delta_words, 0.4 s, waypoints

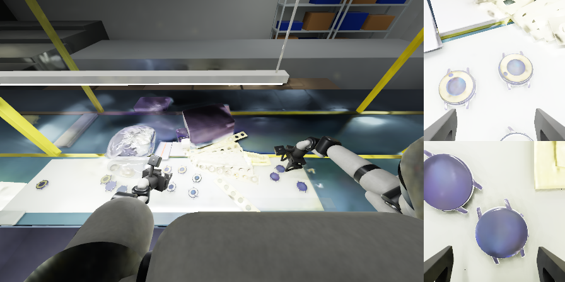R 370 634 445, -26 97 -1, 2 2 100, 61. L -217 594 372, 27 59 76, 94 0 -33, 57. Base. Camera 685, 0 72 70, 100 1 0

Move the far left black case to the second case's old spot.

R left 1 down 16 near 3 tipnear 1 open 2 L right 0 tipaway 0 open 1 B500500500
